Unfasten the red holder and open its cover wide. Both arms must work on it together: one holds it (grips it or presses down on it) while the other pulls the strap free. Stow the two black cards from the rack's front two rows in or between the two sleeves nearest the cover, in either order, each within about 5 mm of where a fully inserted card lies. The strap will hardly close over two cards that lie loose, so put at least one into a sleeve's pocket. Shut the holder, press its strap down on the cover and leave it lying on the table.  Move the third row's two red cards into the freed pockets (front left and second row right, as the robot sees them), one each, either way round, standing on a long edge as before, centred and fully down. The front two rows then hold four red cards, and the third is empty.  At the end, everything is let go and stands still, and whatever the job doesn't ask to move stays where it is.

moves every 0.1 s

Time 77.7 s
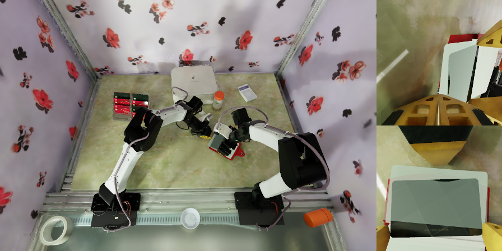C560 R540712346460590516544504590084 L528713355571562465557421476000

R494499503 L498506497
R494499503 L498506497
R495499503 L498506497
R495499503 L498506497
R497498502500500500500 L498506497
R498497502499500498500 L498506497
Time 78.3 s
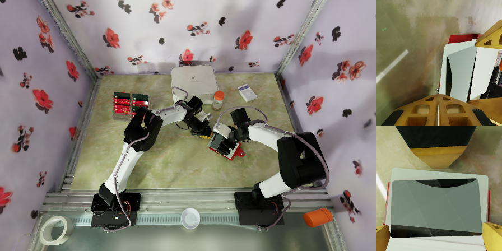C560 R539712346460590515544504590084 L528713355571562465557421476000

R501496500498500495500 L498506497
R504496499498500494500 L498506497
R503497499498502495500 L498506497
R503498499499503497500 L498506497
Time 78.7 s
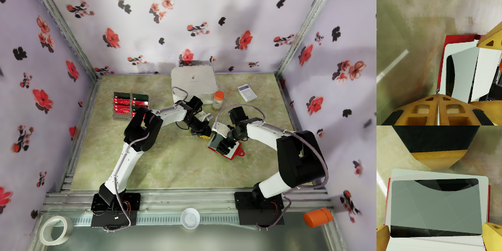C560 R539711346464592514545504589084 L528713355571562465557421476000

R502498499499505498500 L498506497
R502498500500506498500 L498506497
R501498500500507498500 L498506497
R501498501500508499500 L498506497
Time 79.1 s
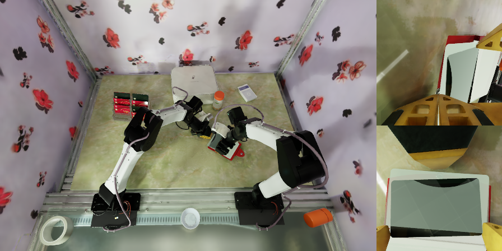C560 R539712346466593514548504588084 L528713355571562465557421476000

R501498501501508499500 L498506497
R501497501501509500500 L498506497
R501497502501507500500 L498506497
R501496502502506501500 L498506497
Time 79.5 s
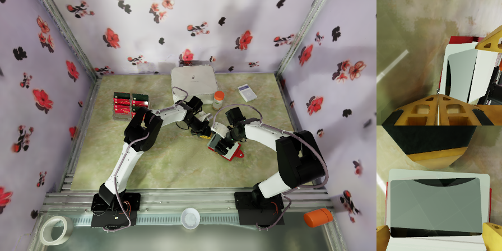C560 R539712345468594514551504586084 L528713355571562465557421476000

R501496502502505501500 L498506497
R502496502502505501500 L498506497
R502496502502505501500 L498506497
R502496502502504502500 L498506497
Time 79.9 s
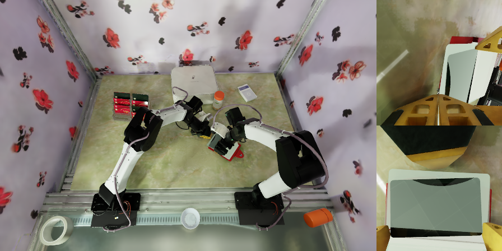C560 R539712345468594514552504585084 L528713355571562465557421476000

R502496502502504502500 L498506497
R502496502502503502500 L498506497
R501496502502502501500 L498506497
R500497503 L498506497
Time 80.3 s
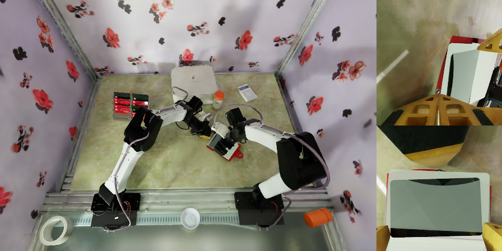C560 R539712345468594516555505583084 L528713355571562466557421476000

R500498503 L498505497
R499498503502498500500 L498506497
R499498503502498500500 L498505497
R499498503502498500500 L498505497
R499498502502498500500 L498505497
R499498503 L498505497
R499498502 L498505497
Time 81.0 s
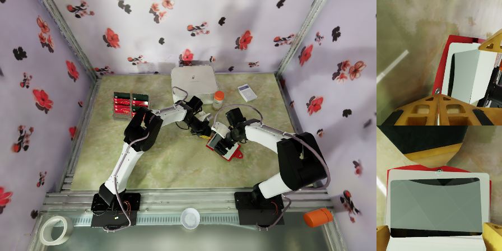C560 R539712345468594516556505583084 L528713356571562466557421476000

R499499502 L498505497
R499499502 L498505497
R499499502 L498506497
R499499502 L498505497
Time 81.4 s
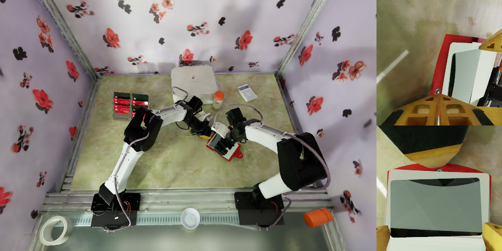C560 R539711345469593516555504583084 L528713356571562466557421476000

R499499502 L498505497
R499499502 L498505497
R499499502 L498505497
R499499501 L498505497
R499499502501501501500 L498505497
R499500502501503501500 L498505497
R498500502501505501500 L498505497
R498501502501506501500 L498505497
R498501503501507501500 L498505497
R498501504501507501500 L498505497
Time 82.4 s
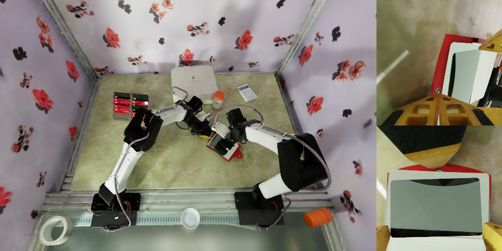C560 R539712345468593518556504583084 L528713356571562466557421476000

R497501505501507501500 L498505496
R496501506501506501500 L498505496
R495501507501505500500 L498505496
R494501508501505500500 L498505496
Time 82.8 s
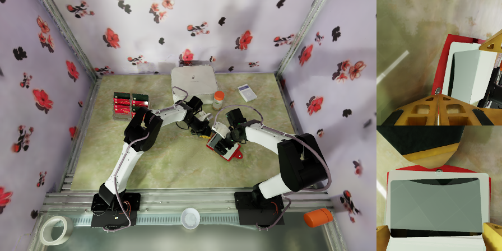C560 R539712345468593518558504582084 L528713356571562466557421476000

R494501508501504500500 L498505496
R494501508501504500500 L498505496
R494501508501504500500 L498505496
R494501508501504501500 L498505496
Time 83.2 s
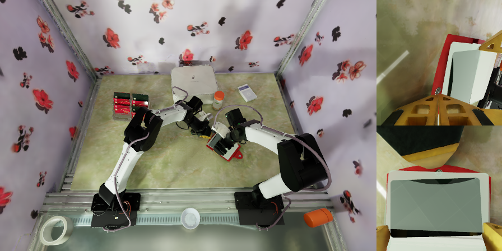C560 R539712345469593518559504581084 L528713356571562466557421476000

R495501508501503501500 L498505496
R495501508501503501500 L498505496
R494501508501503501500 L498505496
R495500508501503501500 L498505496
R496500506501504500500 L498505496
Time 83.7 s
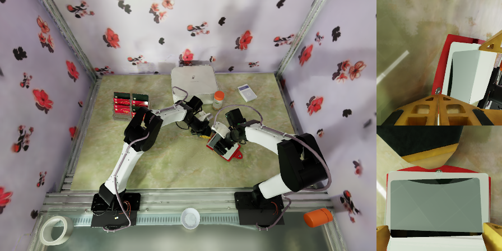C560 R539712345469593518559504581084 L528713356571562466557421476000

R498500503501504500500 L498505496
R499500501501505500500 L498505496
R501500498501506500500 L498505496
R501499499500505499500 L498505496
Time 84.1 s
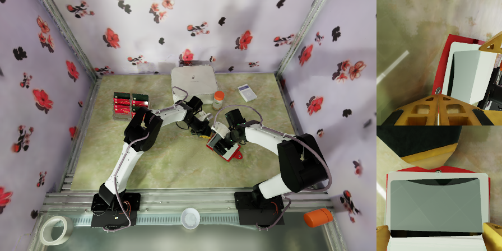C560 R539712345469593519561504579084 L528713356571562466557421476000

R501499500499504498500 L498505496
R502498501498503497500 L498505496
R502498502498503497500 L498505496
R502498502498503497500 L498505496
R502498502498503497500 L498505496
R502498502498503497500 L498505496
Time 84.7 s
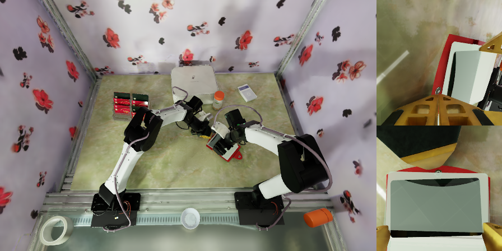C560 R539712345470593519561504579084 L528713356571562466557421476000

R502498502498503497500 L498505496
R502498502498503497500 L498505496
R502498502498502497500 L498505496
R502499502 L498505496
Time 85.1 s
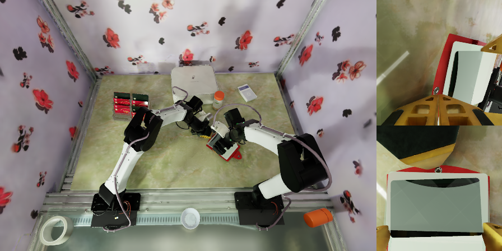C560 R539711345472594518563504578084 L528713356571562466557421475000

L497505495499501503500
L497505495499501503500
L497505495499501503500
L497505495499501503500
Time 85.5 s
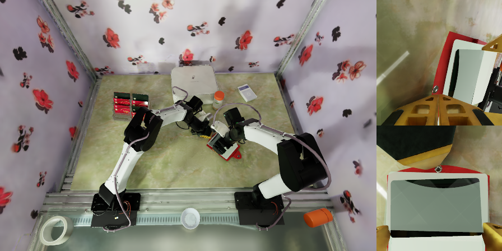C560 R539711346473594518563503577084 L528713356571562466557421475000

L497505495499501503500
L497505495499501503500
R500502500 L497505495498501503500
R500503500 L498505495499501503500
R500503500500500500514 L498505495499501503500
R500503500500500500509 L497505495499501503500
R501504499500500500507 L497505495498501503500
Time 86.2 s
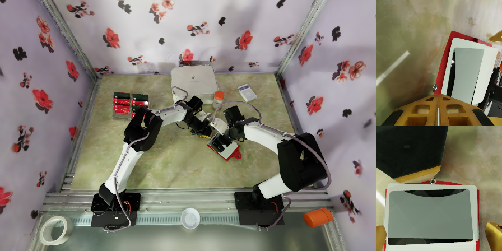C560 R538709349471593523564501577092 L528713356571562466557421475000

R504510488495500498500 L497505495499501503500
R507515479492499497500 L497505495499501503500
R508515478491499497500 L497505495499501503500
R508515479491499497500 L497505495498501503500
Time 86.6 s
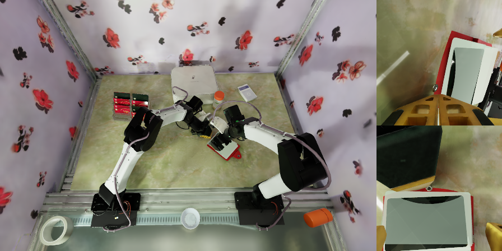C560 R537708351470592526564499577092 L528713356571562466557421475000

R507513480492499497500 L498505495499501503500
R505510484494499498500 L498505495499501503500
R503506490496499499500 L497505495499501503500
R502503494 L497505495499501503500
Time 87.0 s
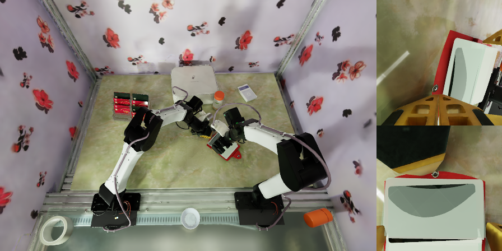C560 R538711347472594521564502577092 L528713356571562466557421475000

R502501495 L497505495498501503500
R502501495 L497505495499501503500
R502501494 L497505495499501503500
R501500495 L497505495498501503500
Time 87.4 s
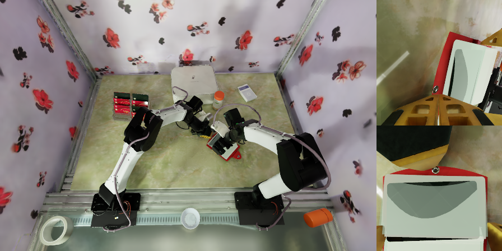C560 R539712346473594520564502577092 L528713356571562466557421475000

R500498497 L497505495499501503500
R500497499 L497505495499501503500
R500497499 L498505495499501503500
R500497499 L497505495498501503500
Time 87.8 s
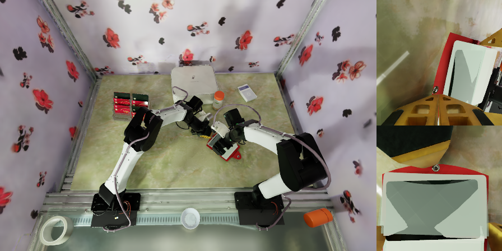C560 R539712346473594519564502577092 L528713356571562466557421475000

R499497499 L497505495499501503500
R499497500 L497505495499501503500
R499497500 L497505495499501503500
R498497500 L498505495499501503500
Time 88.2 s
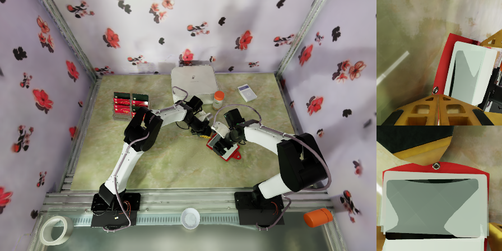C560 R540712345473594519563503577092 L528713356571562466557421475000

R498497501 L497505495498501503500
R498498502 L497505495499501503500
R498498503 L497505495499501503500
R499498503 L497505495499501503500
R499498503 L497505495498501503500
R499498503 L497505495498501503500
R499498503 L497505495499501503500
R499498503 L497505495499501503500
R499499502 L497505495499501503500
R499499502 L498505495499501503500
L497505495498501503500
L497505495498501503500
R501498500 L497505495499501503500
R503497498 L497505495499501503500
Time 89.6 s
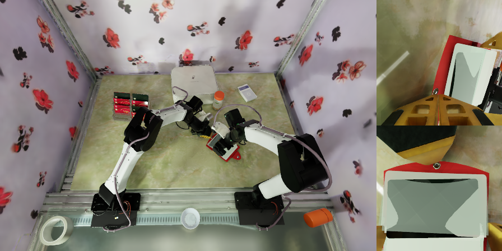C560 R539711345472594519563503578092 L528713356571562466557421475000

R505497496500501500500 L497505495499501503500
R507498493 L497505495498501503500
R508502492499502499500 L497505495499501503500
R509505490498503498500 L497505495499501503500
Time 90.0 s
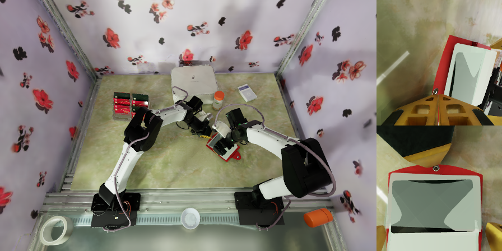C560 R540709345471593521563502577092 L528713356571562466557421475000

R510506489498503498500 L497505495499501503500
R510505490498504498500 L497505495498501503500
R509505492498503498500 L497505495498501503500
R508505495498503498500 L498505495499501503500
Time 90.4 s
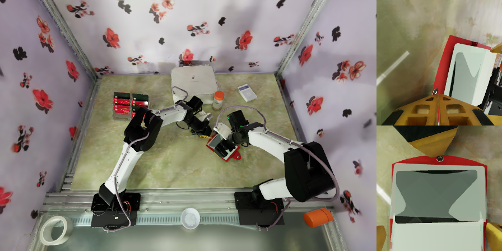C560 R541709343471593521564503577092 L528713356571562466557421475000

R507506496498503498500 L498505495499501503500
R507506496497503498500 L497505495499501503500
R506506496497503498500 L497505495498501503500
R506506496498503498500 L497505495498501503500
R505506497498503498500 L497505495499501503500
R504505498498502498500 L497505495498501503500
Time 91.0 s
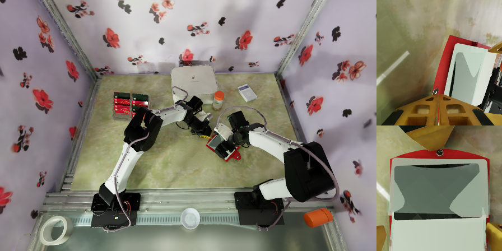C560 R541710342471594520565504576092 L528713356571562466557421475000

R504502500 L498505495498501503500
R503502501 L497505495499501503500
R502501501 L497505495499501503500
L497505495498501503500
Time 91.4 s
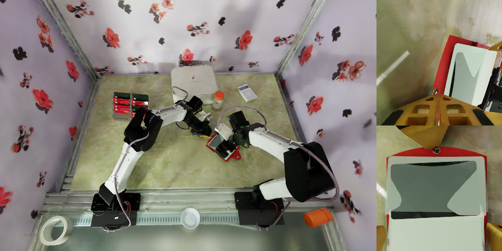C560 R542710342472594520566503575092 L528713356571562466557421475000

L497505495498501503500
L498505495499501503500
L497505495499501503500
L497505495498501503500
R499501500501500500494 L497505495499501503500
R499500500501500501494 L498505495499501503500
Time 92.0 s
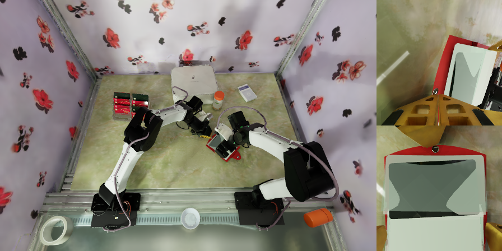C560 R543710342473594520566503575090 L528713356571562466557421475000

R499500499502501501488 L497505495498501503500
R499501497501501501488 L497505495498501503500
R499501497502501501488 L497505495499501503500
R499500498503501501488 L497505495499501503500
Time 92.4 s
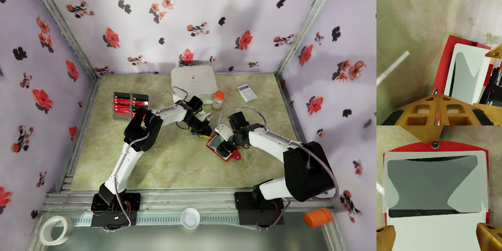C560 R543711341474594519567503574072 L528713356571562466557421475000

R499500499504501501488 L497505495498501503500
R499499499504501501488 L497505495498501503500
R498499499503501501488 L497505495499501503500
R497500498502500502488 L498505495499501503500
